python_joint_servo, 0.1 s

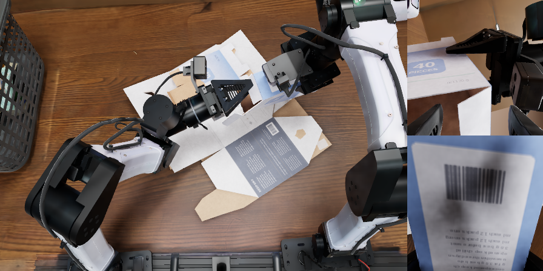R joints 0 102 100 -79 -15 -112, 362 -204 208, 16 25 -95, 91 33 24, 61. L joints -33 108 45 72 39 -81, 333 -95 227, 30 -94 13, -27 4 96, 51. Camera 9 -30 870, 33 4 -94, -7 -99 -7
right.servo_j([0.002, 1.779, 1.743, -1.387, -0.264, -1.950])
right.gripper.move(0.061)
left.servo_j([-0.576, 1.889, 0.780, 1.262, 0.674, -1.412])
left.gripper.move(0.051)

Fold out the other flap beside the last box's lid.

right.gripper.move(0.020)
left.servo_j([-0.577, 1.883, 0.780, 1.255, 0.671, -1.403])
left.gripper.move(0.050)
